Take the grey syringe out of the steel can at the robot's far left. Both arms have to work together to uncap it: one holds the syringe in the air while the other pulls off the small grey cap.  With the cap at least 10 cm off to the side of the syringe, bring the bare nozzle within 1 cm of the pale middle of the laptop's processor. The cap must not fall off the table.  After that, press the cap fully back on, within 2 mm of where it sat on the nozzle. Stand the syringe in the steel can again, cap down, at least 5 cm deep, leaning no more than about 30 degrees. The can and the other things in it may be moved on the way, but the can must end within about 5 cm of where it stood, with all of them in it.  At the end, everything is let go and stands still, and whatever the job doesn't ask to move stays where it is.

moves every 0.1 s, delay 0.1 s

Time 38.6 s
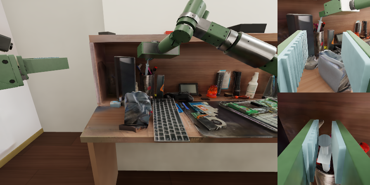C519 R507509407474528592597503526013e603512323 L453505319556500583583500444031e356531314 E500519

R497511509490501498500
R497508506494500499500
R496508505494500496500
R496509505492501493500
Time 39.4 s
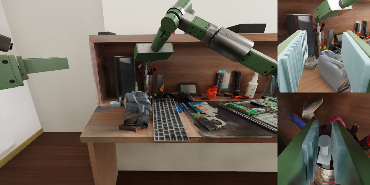C519 R505516412481549585597497523013e591511324 L453505319556500583583500444031e356531314 E500519

R496507502494500495500
R497507503495501496500
R497505502497501497500
R499504502
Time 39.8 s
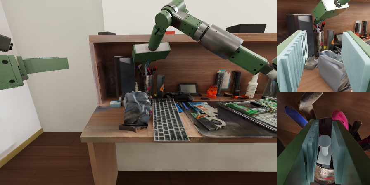C519 R504518414485556581597492523013e584510323 L453505319556500583583500444031e356531314 E500519

R499503503498500499500
R499503504
R499503503
R500503502
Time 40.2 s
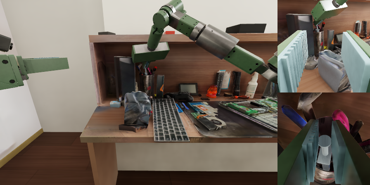C519 R504519415486558580597491523013e582510323 L453505319556500583583500444031e356531314 E500519

R500503501
R500503500
R500503500
R500503501
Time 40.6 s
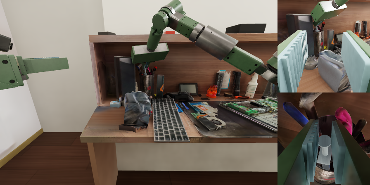C519 R503520415486558580597491524013e582511323 L453505319556500583583500444031e356531314 E500519

R500504501499500500500
R501504500
R501503500
R500502500
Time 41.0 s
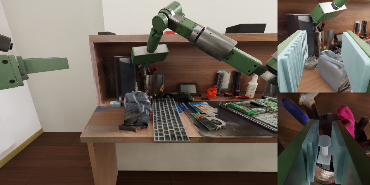C519 R503522415486558580597491524013e582511323 L453505319556500583583500444031e356531314 E500519

R500503499
R501503499
R501503500
R500503500
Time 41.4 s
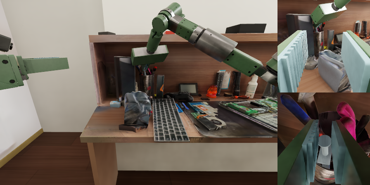C519 R503523415486558580597491524012e582512324 L453505319556500583583500444031e356531314 E500519

R500502499
hold
hold
hold
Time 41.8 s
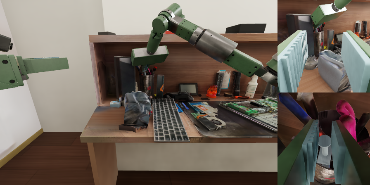C519 R503523414486558580597491524012e583512324 L453505319556500583583500444031e356531314 E500519

hold
R500501500500500500514
R500501500500500500508
R500500500
hold
